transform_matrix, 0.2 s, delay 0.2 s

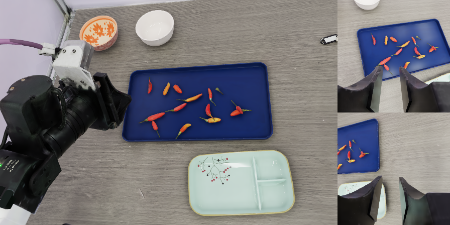R 260 -186 197, 81 17 -56, -2 -95 -32, 28. L 286 231 214, 87 -25 -43, -20 -97 15, 29. Camera 0 0 704, 44 22 -87, 10 -97 -20
right matrix: 0.585 -0.017 0.811 0.260 -0.269 -0.947 0.174 -0.186 0.765 -0.320 -0.559 0.197; gripper: 0.028
left matrix: 0.450 -0.204 0.869 0.286 0.046 -0.967 -0.251 0.231 0.892 0.153 -0.426 0.214; gripper: 0.029

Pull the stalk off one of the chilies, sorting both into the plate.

right matrix: 0.725 0.040 0.688 0.295 -0.282 -0.894 0.349 -0.124 0.628 -0.447 -0.637 0.187
left matrix: 0.616 -0.123 0.778 0.323 0.028 -0.984 -0.178 0.235 0.787 0.132 -0.602 0.188
